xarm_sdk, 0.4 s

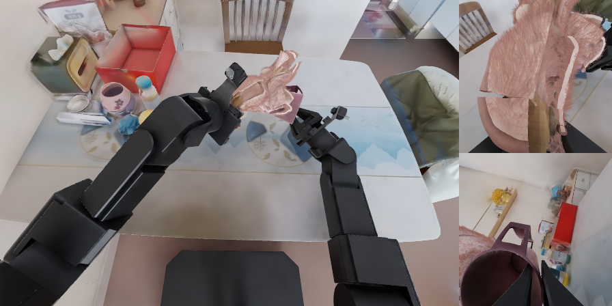R 588 -135 169, 74 65 20, 29 -4 -96, 10. L 528 10 223, 63 -55 -56, -72 -68 -14, 29. Base. Camera 218 24 573, 50 0 -86, 1 -100 1
right.set_servo_cartesian([587.5, -134.9, 168.6, -78.2, -12.6, -51.4])
right.set_gripper_position(84)
left.set_servo_cartesian([527.9, 10.0, 223.4, -165.5, -54.9, -58.6])
left.set_gripper_position(243)
base.move(0.0, 0.0, 0.0)

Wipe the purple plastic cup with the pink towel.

right.set_servo_cartesian([587.6, -134.9, 168.4, -78.2, -12.5, -51.4])
right.set_gripper_position(0)
left.set_servo_cartesian([529.7, 12.7, 225.3, -164.8, -55.0, -58.8])
left.set_gripper_position(157)
base.move(-0.3, 0.3, 0.0)
